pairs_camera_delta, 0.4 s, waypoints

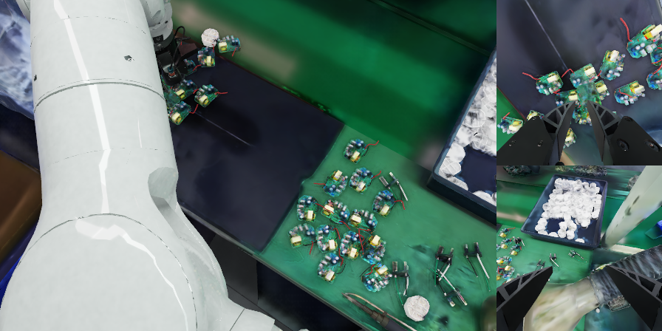R 555 204 540, 18 -17 97, 94 31 -12, 89. L -177 -182 873, 1 38 93, -89 42 -16, 30. Camera 805, 0 -37 -93

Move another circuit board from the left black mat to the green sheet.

L: position x=-16 y=-4 z=+5 rotation rx=+0.2 ry=-0.4 rz=+0.1 grip=+1
